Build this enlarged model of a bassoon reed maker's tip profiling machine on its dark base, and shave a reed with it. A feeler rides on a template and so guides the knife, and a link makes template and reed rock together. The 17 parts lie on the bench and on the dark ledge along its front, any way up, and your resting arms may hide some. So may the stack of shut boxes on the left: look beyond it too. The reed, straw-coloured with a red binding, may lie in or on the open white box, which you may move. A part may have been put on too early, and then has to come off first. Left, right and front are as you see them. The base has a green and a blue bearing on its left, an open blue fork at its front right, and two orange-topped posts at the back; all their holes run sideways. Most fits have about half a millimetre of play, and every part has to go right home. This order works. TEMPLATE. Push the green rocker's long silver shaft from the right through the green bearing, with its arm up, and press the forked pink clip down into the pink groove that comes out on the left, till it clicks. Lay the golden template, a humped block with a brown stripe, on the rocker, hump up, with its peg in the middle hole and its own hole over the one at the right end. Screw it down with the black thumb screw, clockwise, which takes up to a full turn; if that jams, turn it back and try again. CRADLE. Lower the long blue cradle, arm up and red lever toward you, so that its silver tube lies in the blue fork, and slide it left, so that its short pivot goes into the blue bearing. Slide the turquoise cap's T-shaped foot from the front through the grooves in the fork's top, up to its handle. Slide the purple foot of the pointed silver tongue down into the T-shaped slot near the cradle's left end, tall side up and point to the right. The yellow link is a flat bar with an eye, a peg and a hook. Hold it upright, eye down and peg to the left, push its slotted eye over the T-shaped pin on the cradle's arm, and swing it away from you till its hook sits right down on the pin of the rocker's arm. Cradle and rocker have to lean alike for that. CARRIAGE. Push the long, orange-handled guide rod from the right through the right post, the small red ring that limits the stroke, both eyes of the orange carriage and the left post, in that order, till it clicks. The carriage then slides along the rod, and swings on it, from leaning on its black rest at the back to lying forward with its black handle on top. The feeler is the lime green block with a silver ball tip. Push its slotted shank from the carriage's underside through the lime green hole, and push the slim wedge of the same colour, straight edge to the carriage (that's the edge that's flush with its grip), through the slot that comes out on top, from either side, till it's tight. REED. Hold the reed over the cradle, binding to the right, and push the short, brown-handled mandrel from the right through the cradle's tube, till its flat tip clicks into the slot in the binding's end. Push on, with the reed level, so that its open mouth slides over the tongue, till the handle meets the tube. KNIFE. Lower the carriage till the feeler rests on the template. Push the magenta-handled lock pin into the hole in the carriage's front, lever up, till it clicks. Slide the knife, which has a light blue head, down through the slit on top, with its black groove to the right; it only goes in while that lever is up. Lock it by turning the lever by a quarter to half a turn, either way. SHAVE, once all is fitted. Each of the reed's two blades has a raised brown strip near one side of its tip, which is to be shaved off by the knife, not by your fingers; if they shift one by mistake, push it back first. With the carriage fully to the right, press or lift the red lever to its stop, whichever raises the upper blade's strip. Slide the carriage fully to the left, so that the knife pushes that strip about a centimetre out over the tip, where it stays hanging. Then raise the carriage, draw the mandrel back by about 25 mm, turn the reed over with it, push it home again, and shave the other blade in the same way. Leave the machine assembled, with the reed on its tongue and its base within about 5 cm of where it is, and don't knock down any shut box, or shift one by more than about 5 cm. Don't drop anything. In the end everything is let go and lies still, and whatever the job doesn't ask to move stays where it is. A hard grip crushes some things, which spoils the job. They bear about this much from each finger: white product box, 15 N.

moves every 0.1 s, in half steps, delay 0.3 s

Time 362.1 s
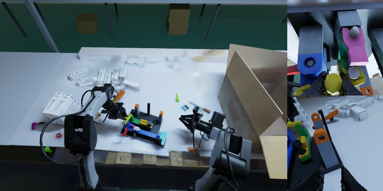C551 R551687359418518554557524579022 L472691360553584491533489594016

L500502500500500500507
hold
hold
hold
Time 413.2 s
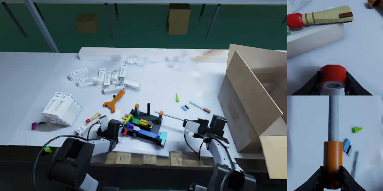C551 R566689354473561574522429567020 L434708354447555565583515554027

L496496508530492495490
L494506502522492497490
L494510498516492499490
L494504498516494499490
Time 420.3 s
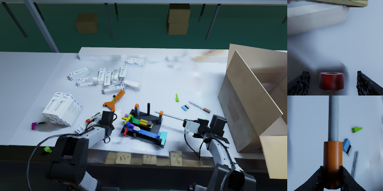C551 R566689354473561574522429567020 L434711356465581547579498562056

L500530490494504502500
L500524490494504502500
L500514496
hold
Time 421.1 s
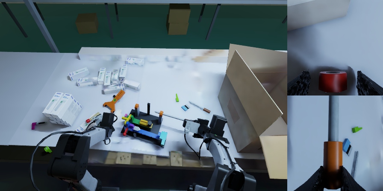C551 R566689354473561574522429567020 L434714355465581547580500560056

L500500498500500500460
L500500498500500500463
L500500498500500500474
L500500498500500500474
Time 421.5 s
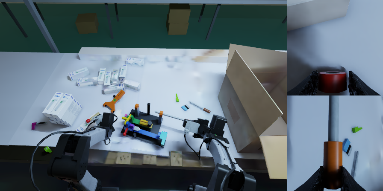C551 R566689354473561574522429567020 L434714355465581547580500560032

L500500498500500500474
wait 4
L500484498
L500468498
L504444506500506502490
L511422515502514502490
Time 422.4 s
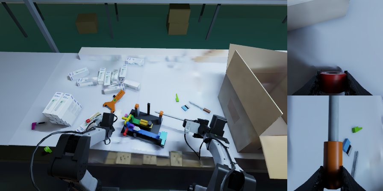C551 R566689354473561574522429567020 L434714355465581547580500560027

L524402543510528504490
L535394558514540505490
L543406558512548509490
L549416552509554512490
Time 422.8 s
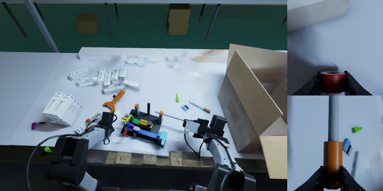C551 R566689354473561574522429567020 L434710354466582546582502557027

L552420548509556514490
L558418549511558515490
L562412549515558517490
L562408549517558517490
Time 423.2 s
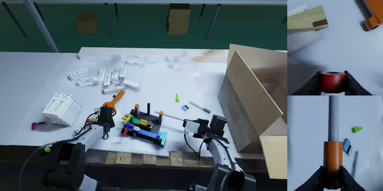C551 R566689354473561574522429567020 L438701361474579555592503539027

L562406547519556519490
L560402545521556519490
L562404543521554519490
L564406541523554519490
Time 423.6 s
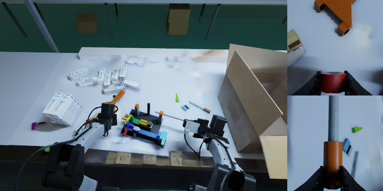C551 R566689354473561574522429567020 L445696365483577561599511513027

L566414537521552519490
L568422535521550519490
L566424535521548519490
L566428535521546519490
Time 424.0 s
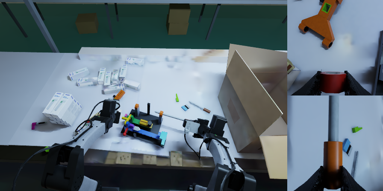C551 R566689354473561574522429567020 L452690369492574566597521488027

L564430533523546517490
L566436533521544517490
L566440531521542517490
L566442533521542517490
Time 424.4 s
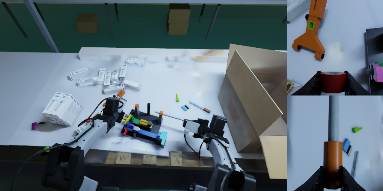C551 R566689354473561574522429567020 L459686371499572569589532468027

L566450533521540515490
L564456531519540515490
L567458529519538515490
L569454529521538515490
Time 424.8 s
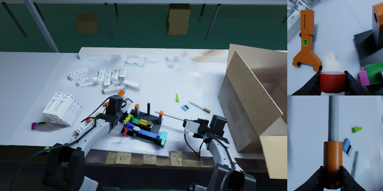C551 R566689354473561574522429567020 L466684371505570571578542453027

L569452529523538513490
L567454529523538513490
L567454529523538513490
L571454527523540513490
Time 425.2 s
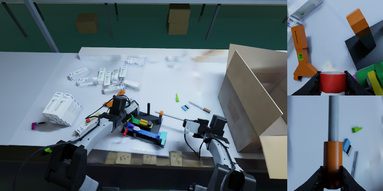C551 R566689354473561574522429567020 L473684372511570571563550441027

L575452524523540515490
L575452524523540515490
L577456522523540513490
L575462520521540511490
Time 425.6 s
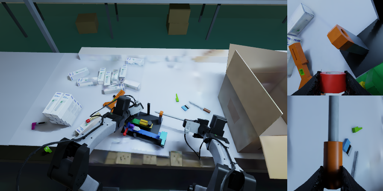C551 R566689354473561574522429567020 L479684372516569571547558433027

L567472519516538507490
L561476519514534501490
L555476519512528497490
L547468520512522495490
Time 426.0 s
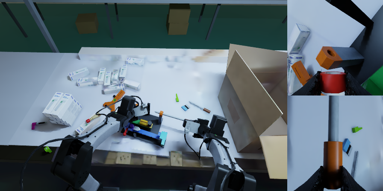C551 R566689354473561574522429567020 L487685372522568570528564428027

L545466520512518493490
L545466518510518492490
L545470518510518492490
L547474516508518492490
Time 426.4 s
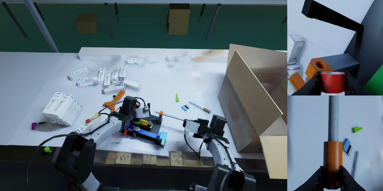C551 R566689354473561574522429567020 L490688372527570567517565426027

L545476516508518492490
L541470518510516492490
L537466518510512492490
L535462518511508489490
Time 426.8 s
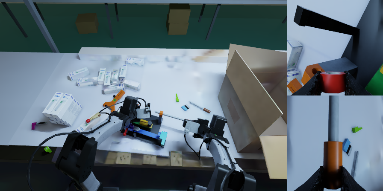C551 R566689354473561574522429567020 L492689371530570564513564424027

L533460520511508489490
L533462518511506489490
L531462519510506490490
L527466517510506492490
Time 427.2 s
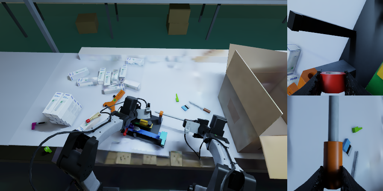C551 R566689354473561574522429567020 L492690371532571563510563423027

L519478511506504494490
L508492504
hold
hold
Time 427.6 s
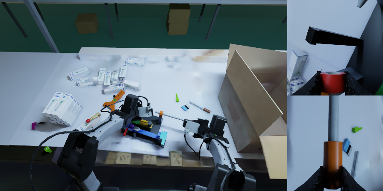C551 R566689354473561574522429567020 L496685373536567565511566426027

hold
L508510498498508500490
L518518497496516502490
L522522497496522502490
L524520495496524500490
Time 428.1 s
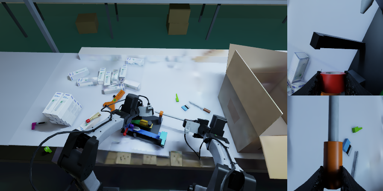C551 R566689354473561574522429567020 L497685374538566565511566426027

L522518493498526500490
L520514493498526498490
L518514495498524498490
L516512495500522498490
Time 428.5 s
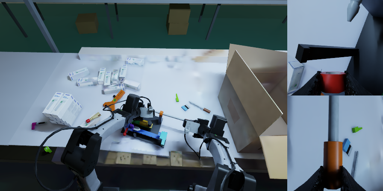C551 R566689354473561574522429567020 L500689373543568559503564424027

L512510497500520498490
L510510498500520498490
L506506500500520496490
L504506500500518496490
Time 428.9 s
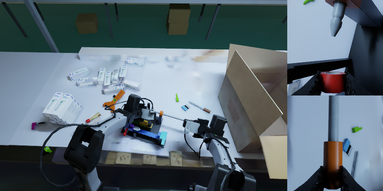C551 R566689354473561574522429567020 L504691371551568552494563423027

L502502500500518494490
L502500500500516494490
L502498502502516494490
L502496502502516494490
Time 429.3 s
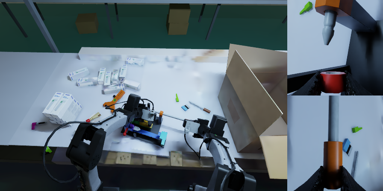C551 R566689354473561574522429567020 L506693371557567547488563423027

L502496502502516494490
L502496500502516496490
L502498500504514496490
L502498500504514498490
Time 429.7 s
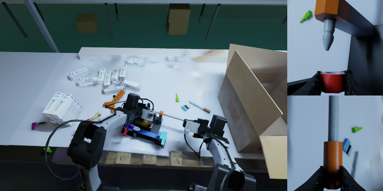C551 R566689354473561574522429567020 L508692371563565543485564425027

L500500500504514498490
L500500500504514498490
L498500500504512496490
L500500500504512496490
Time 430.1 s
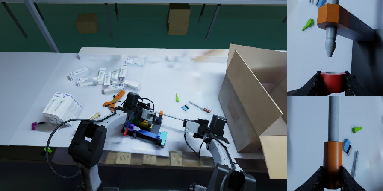C551 R566689354473561574522429567020 L510691371567563540481567428027

L500498500504512496490
L500498500504512498490
L502500500502508498490
L502502498
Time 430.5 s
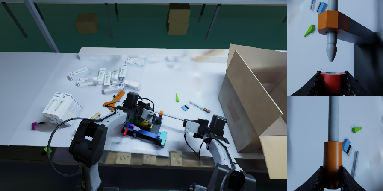C551 R566689354473561574522429567020 L511691371570560537477569431027

L500504498
L500506496
L500506496
L500506496
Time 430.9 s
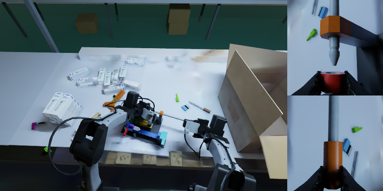C551 R566689354473561574522429567020 L512690371572559536476571434027

L500506496
L500506496
L502506494
L504506494
L504506494
L504506494
L502506496
L500506496
L500506498
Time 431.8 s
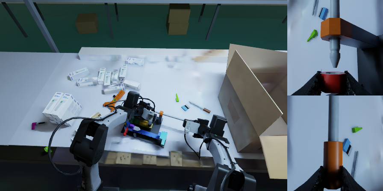C551 R566689354473561574522429567020 L513690371573558536476571434027

L500506498
L500506498
L500504498
hold
hold
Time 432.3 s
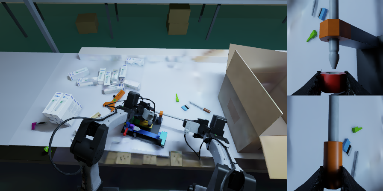C551 R566689354473561574522429567020 L513690371573559536475571434027

L502500496
L504498494
L506498494
L506498494
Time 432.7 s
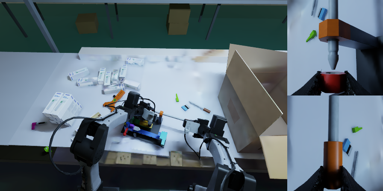C551 R566689354473561574522429567020 L513690371573559536476571433027

L504498496
L504498498
L504498498
L504498500
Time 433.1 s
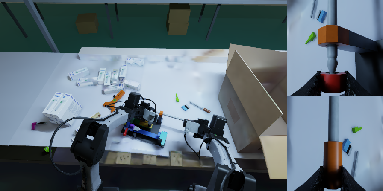C551 R566689354473561574522429567020 L514690370573559535476570433027

L504498500
L506498498
L508498498
L508498498502500502490
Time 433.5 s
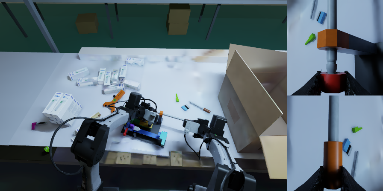C551 R566689354473561574522429567020 L515690369573559535476570433027

L508498498
L506498498
L506498498
L504498498
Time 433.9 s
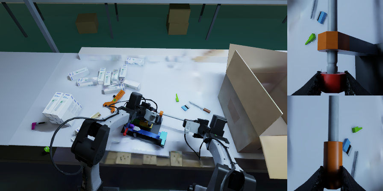C551 R566689354473561574522429567020 L516690369573559535476570433027

L504498498
L504498498
L504498498
L502498498
hold
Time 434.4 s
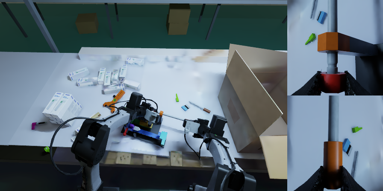C551 R566689354473561574522429567020 L516690369572559536476570433027

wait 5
L508498496
L514498493
L518498491
L516498491
L519498489
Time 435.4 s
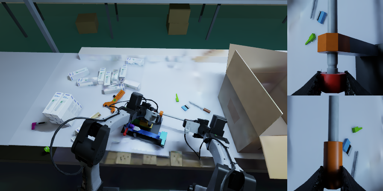C551 R566689354473561574522429567020 L516690369572559536475570433027

L519498489496504496490
L517498489496504496490
L514498491496502496490
L506498494
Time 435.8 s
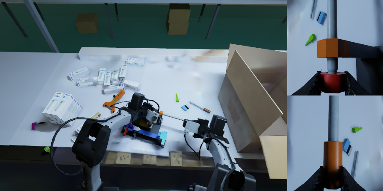C551 R566689354473561574522429567020 L518690369571560537475571434027

L506498494
L506498494
L506498494
L506498494
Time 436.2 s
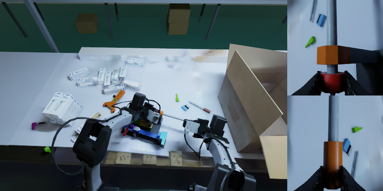C551 R566689354473561574522429567020 L519690368572560536474571434027

L504498494
L504498494
L504498496
L504498496
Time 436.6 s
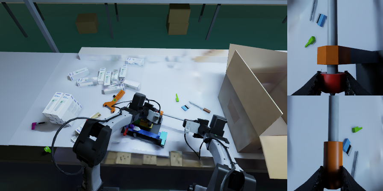C551 R566689354473561574522429567020 L519690368572560536475570433027

L504498496
L504498496
L504498496
L502498498
L502500498500502498521
L502500498500502498521
L502500498500502498518
L487504513502494504500
L475506525504488506500
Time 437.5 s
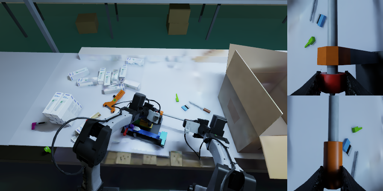C551 R566689354473561574522429567020 L520690367573559534475570433037

L475506525504488508500
L477506523504488508500
L467496516504488506500
L458484504502492506500
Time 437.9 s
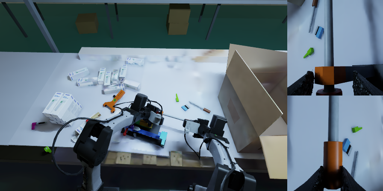C551 R566689354473561574522429567020 L523689364576558530473569433047

L453474490502496504500
L451464476
L465470472
L481482473
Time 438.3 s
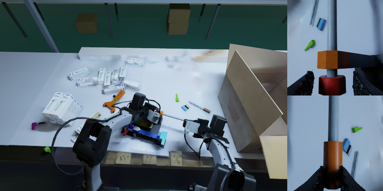C551 R566689354473561574522429567020 L519689368574559534476570432047

L491498472498504502500
L493506472496504504500
L493504474496504502500
L495498478
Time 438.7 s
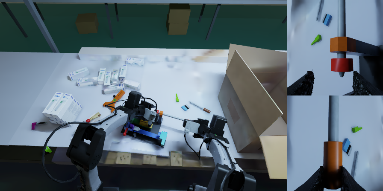C551 R566689354473561574522429567020 L515684368573558537477571434047

L495496480
L497496486
L500498492
L502500494
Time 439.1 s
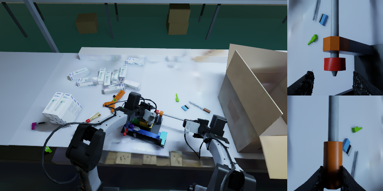C551 R566689354473561574522429567020 L514686366572559536476570433047

L502502496
hold
hold
hold
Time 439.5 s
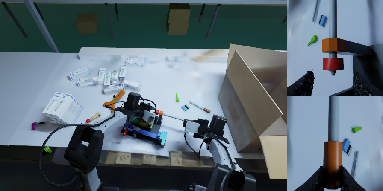C551 R566689354473561574522429567020 L514685365573559535475570433047

hold
L488478497
L476456491
L455432516494488500500
L440414547488474499500
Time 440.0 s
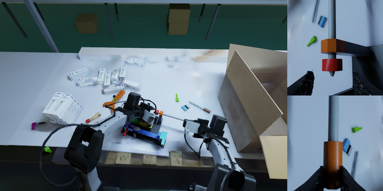C551 R566689354473561574522429567020 L514685364573559534475570433047

L439420571484466499500
L444436575480462497500
L453468560478466499500
L451492562472462501500
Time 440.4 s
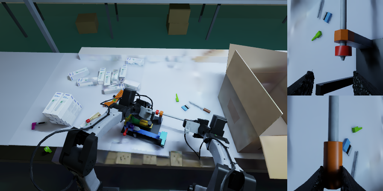C551 R566689354473561574522429567020 L508675367571559538479569430047

L445506571468458504500
L449514567470460503500
L441516569470456503500
L435520569468454502500
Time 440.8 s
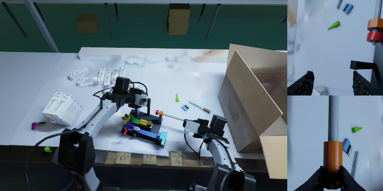C551 R566689354473561574522429567020 L501663376568559545492566425047

L447524561472462501500
L437532561470458503505
L431540559466456504505
L444538551472464503500
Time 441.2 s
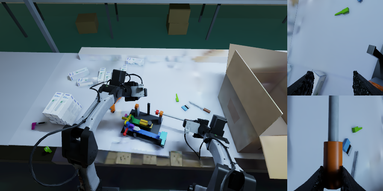C551 R566689354473561574522429567020 L494660385560563549506558419047

L434548551470460503500
L430556549466458504500
L421564556462454504500
L411576554458450504500
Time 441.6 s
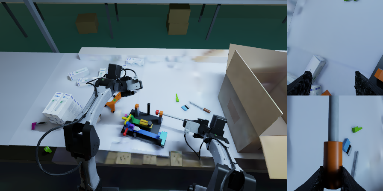C551 R566689354473561574522429567020 L486660392553568551520549415051

L432570535466462504500
L433576527464462506500
L433580523462462506500
L443570527470468505500
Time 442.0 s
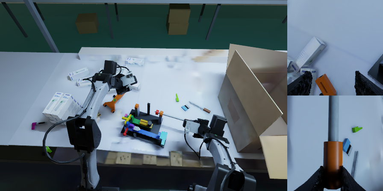C551 R566689354473561574522429567020 L476664399544575550535537414051

L431584521466466506505
L427592514462464506505
L437580515468468506500
L432588509466466506500
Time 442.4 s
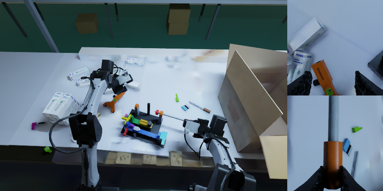C551 R566689354473561574522429567020 L468670402537581545547526416053

L428592504462464508500
L438584505468468508500
L438586501468468508500
L444584493468470508500
